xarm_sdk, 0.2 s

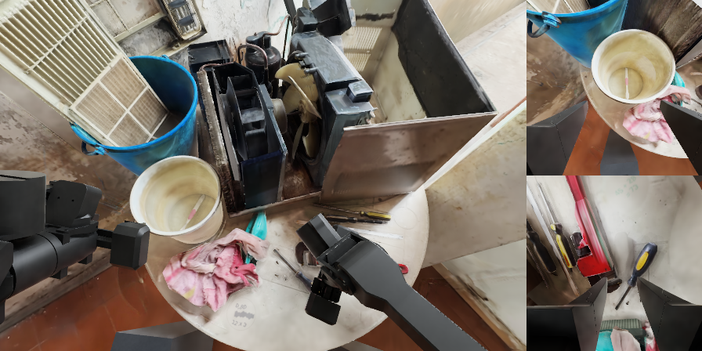R 244 -115 99, 11 -3 -99, -94 31 -12, 35. L 263 288 293, 55 -5 -84, -9 -100 0, 85. Camera 158 24 728, 45 4 -89, 9 -100 0
right.set_servo_cartesian([244.5, -114.8, 99.3, -173.3, 0.2, -107.9])
right.set_gripper_position(341)
left.set_servo_cartesian([263.1, 288.1, 293.4, 179.9, -33.2, -5.2])
left.set_gripper_position(840)

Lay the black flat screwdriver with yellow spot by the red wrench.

right.set_servo_cartesian([230.9, -91.6, 74.8, -178.8, -0.7, -121.4])
right.set_gripper_position(347)
left.set_servo_cartesian([263.5, 287.4, 293.3, 180.0, -33.2, -5.2])
left.set_gripper_position(850)
